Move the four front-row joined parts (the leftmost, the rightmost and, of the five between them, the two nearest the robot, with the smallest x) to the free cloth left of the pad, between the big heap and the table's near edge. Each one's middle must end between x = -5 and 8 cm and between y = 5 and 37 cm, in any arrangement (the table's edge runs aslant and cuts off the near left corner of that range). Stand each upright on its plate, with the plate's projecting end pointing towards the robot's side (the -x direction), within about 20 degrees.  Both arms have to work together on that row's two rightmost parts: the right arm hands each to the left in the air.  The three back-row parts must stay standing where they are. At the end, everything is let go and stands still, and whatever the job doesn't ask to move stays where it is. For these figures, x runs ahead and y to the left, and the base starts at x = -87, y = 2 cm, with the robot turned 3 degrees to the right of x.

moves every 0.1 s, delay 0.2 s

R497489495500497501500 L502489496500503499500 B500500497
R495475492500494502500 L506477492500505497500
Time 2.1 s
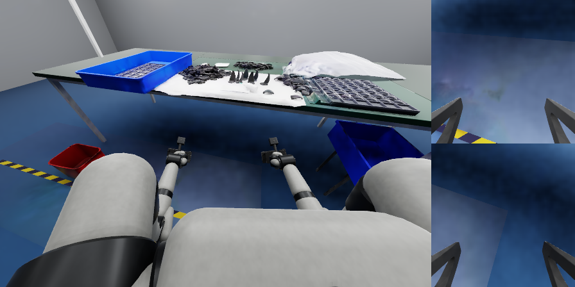C544 R589654384514566574598479500089e578601266 L445656386487567573598522497089e455601269

R492460487499490504500 L509462487500509495500
R491452482499487505500 L510455482499511494500
R493446480500486505500 L508451480499512495500
R493449478499486504500 L509451481499512495500
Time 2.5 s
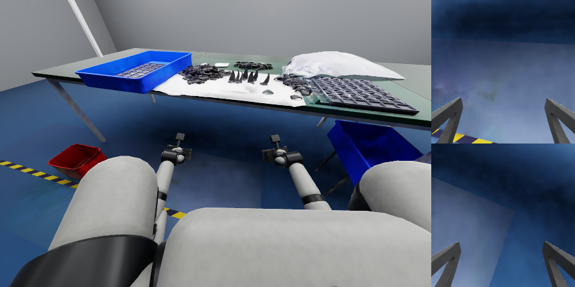C544 R585640379500567574598486513089e584600261 L449641382500568573598515486089e449600264

R490450478498486505500 L511452480499512495500
R490449479498486505500 L511451480499512495500
R490448480499486504500 L511451480499513495500
R489448479499486504500 L511451481499512494500
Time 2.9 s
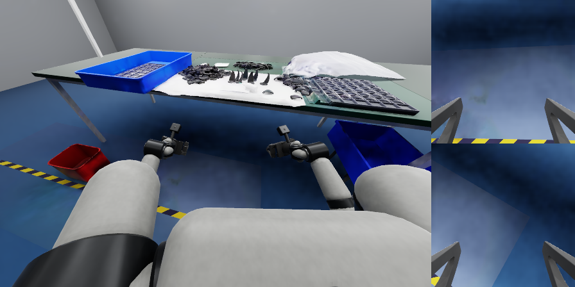C544 R581619370480568570594494532089e595595255 L453620375518568571595507469089e439596260

R491460483499489504500 L509462485499509496500
R494470488500492502500 L508472489499507497500
R496485494500496501500 L505486495499504498500
R500492499 L501492500e494494501
